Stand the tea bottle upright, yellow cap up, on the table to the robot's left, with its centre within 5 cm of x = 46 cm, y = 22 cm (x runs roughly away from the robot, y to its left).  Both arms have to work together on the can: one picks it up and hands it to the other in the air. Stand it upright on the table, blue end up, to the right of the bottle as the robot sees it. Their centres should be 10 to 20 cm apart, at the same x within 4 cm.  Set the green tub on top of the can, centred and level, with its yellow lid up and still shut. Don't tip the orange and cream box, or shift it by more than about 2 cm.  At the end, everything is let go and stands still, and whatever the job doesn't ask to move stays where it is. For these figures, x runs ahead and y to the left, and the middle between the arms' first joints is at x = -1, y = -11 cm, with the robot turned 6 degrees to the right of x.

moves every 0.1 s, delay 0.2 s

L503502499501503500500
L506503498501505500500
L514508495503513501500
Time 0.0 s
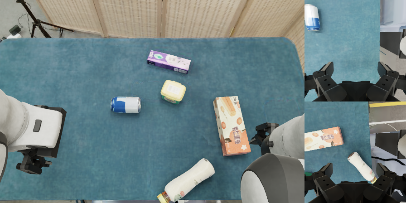C569 R564640263500600497488497401085e551554147 L438638274500600501492501400085e426556155

L521512492505519501500
L527517489507524502500
L530519486508527502500
L530520485509528503500
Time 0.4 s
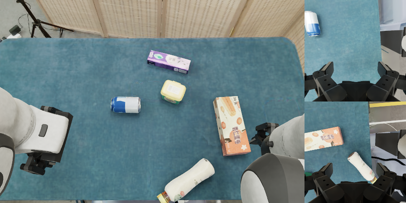C569 R564640263500600497488497401085e551554147 L441639274500600503482503402085e425556154

L529520485509529503500
L528520486509529503500
L527520486509529503500
L526520487509529503500
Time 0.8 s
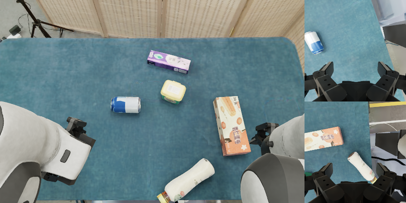C569 R564640263500600497488497401085e551554147 L451644271500600510457509410085e420559151

L526520487510529503500
L526520487510529503500
L527520487510529503500
L527520486509529503500
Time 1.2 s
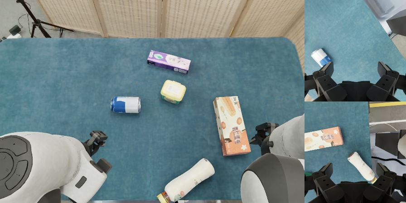C569 R564640263500600497488497401085e551554147 L461649267503598517434515426085e414561148

L527520487509529504500
L527520487509529504500
L527520488509529504500
L527520488509529503500
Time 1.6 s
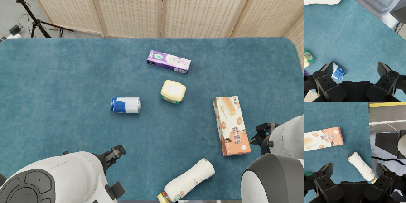C569 R564640263500600497488497401085e551554147 L470653264507597524416519448085e407563149

L529521488509529502500e386520606
L533523486508529500500e385526620
L539525483507530499500e401530621
L542527479507531499500e427528611
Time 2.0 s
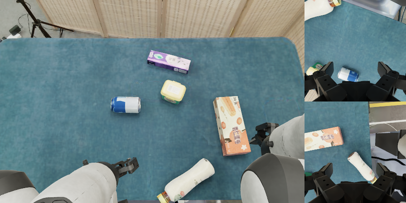C569 R564640263500600497488497401085e551554147 L475657262508595530405517474085e395564160

L542526478507532500500e456520592
L539523479507530501500
L532519483507527502500
L530518487508526502500
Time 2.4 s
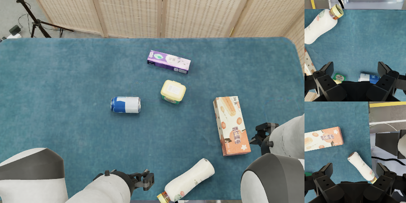C569 R564640263500600497488497401085e551554147 L489664257520592533402518509085e375568189

L529520489507527503500
L530523489507528504500
L530524489507529504500
L531524491508529505500
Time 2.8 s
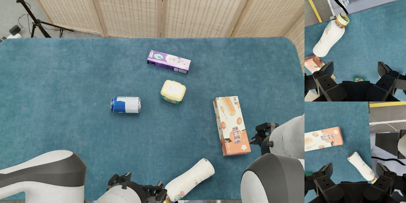C569 R564640263500600497488497401085e551554147 L496667253527590534406516531085e378566198

L532523493508529505500
L535528495508529505500
L537532497508528505500
L529530500506521505500
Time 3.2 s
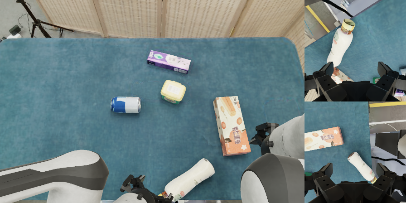C569 R564640263500600497488497401085e551554147 L505671249535588533418512557085e390559206

L526532502505516505500
L523530504504513505500
L522528504503511504500
L519525504502510504500
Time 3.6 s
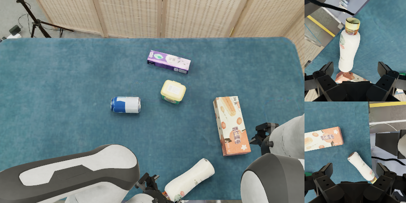C569 R564640263500600497488497401085e551554147 L513678248541586530432506573085e410552212

L517520504502508503500
L514516504502506503500
L511512504502505502500
L509509502501505501500
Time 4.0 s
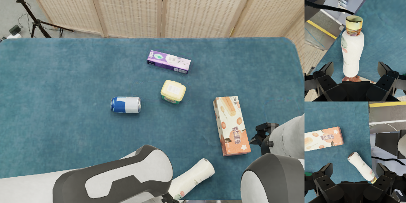C569 R564640263500600497488497401085e551554147 L518685248541587528440503580085e427550216

L508508501501505501500
L507507501501504500500
L507507500501504500500
L505505500501503500500
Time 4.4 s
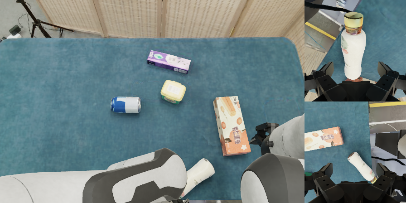C569 R564640263500600497488497401085e551554147 L521688249541587528443501582085e434550218

L504503500
L502502500
L501502501
hold
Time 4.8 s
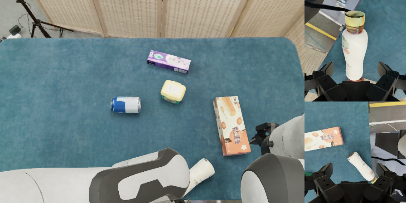C569 R564640263500600497488497401085e551554147 L522689248541587527444501583085e435551220

hold
hold
hold
hold
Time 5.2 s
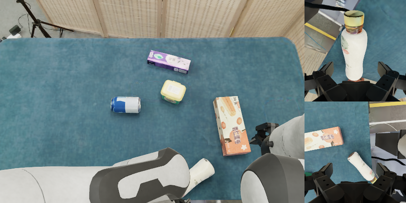C569 R564640263500600497488497401085e551554147 L522689249542587527445500584085e435551221

hold
hold
hold
hold
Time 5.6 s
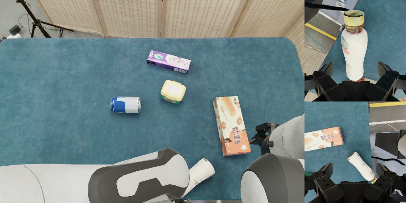C569 R564640263500600497488497401085e551554147 L523689249542587527446500584085e434552222

hold
L503500501
L505501502
L508501503
L510501503500500499500
L515514506e490519541
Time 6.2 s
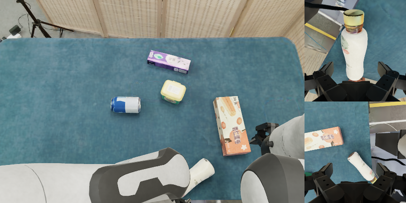C569 R564640263500600497488497401085e551554147 L523690249542587527446499584085e434552223

L519526509
L521535508
L518532503495500499500e477548575
L517530502495501499500e475552570
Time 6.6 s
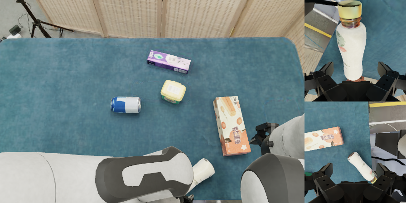C569 R564640263500600497488497401085e551554147 L526693252542586531446496584085e434556230

L516526503495501498500
L515523504495500498500
L515520503496500498500e480546544
L514515502497500498500e481542537
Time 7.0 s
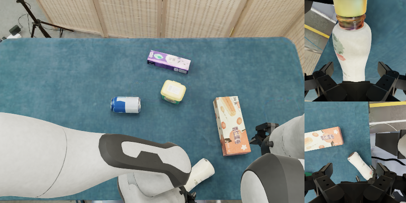C569 R564640263500600497488497401085e551554147 L530701254541586529446497584085e430566246

L513512501
L511507501498500498500
L509506503e482530521
L508505504e482530519
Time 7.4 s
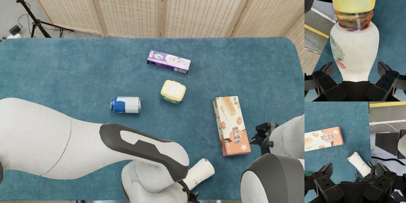C569 R564640263500600497488497401085e551554147 L532707254541587528446498584085e427576255

L508506504
L507504504498500498500
L505501504498500497500e482524513
L503499505e483518509
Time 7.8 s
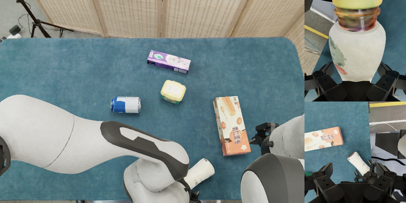C569 R564640263500600497488497401085e551554147 L534709254541587528447498584085e425582260

L502498506
L502498506
L502497506500499499460
L502497506500499499460
